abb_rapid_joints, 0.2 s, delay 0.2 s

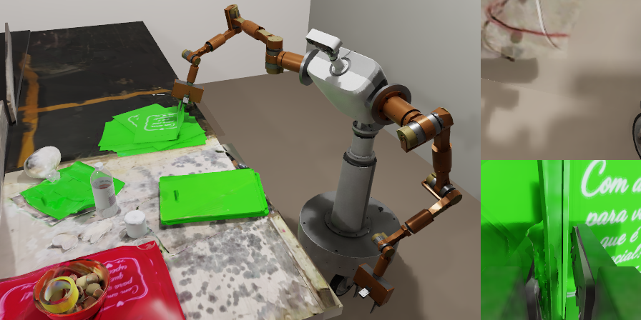R joints 40 -22 -13 -107 74 62 -46, 592 -759 98, 29 -15 -95, 84 -43 32, 9. L joints 72 98 -93 -82 9 44 -17, 378 444 -369, 24 -3 -97, 1 -100 3, 84. Base. Camera 1445 1108 1129, -46 -69 -56, -84 55 0
T_ROB_R: MoveAbsJ [39.8,-22.4,-12.6,-106.8,74.4,62.0,-46.0], vmax, fine, tool0;
T_ROB_R: g_MoveTo 8.6;
T_ROB_L: MoveAbsJ [72.2,98.3,-92.8,-81.7,9.1,44.1,-17.5], vmax, fine, tool0;
T_ROB_L: g_MoveTo 83.9;
Set_base [0.0,0.0,0.0];

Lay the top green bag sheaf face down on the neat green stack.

T_ROB_R: MoveAbsJ [39.4,-18.0,-0.7,-97.7,85.9,79.4,-53.5], vmax, fine, tool0;
T_ROB_R: g_MoveTo 0.0;
T_ROB_L: g_MoveTo 82.7;
Set_base [0.0,0.0,-0.1];
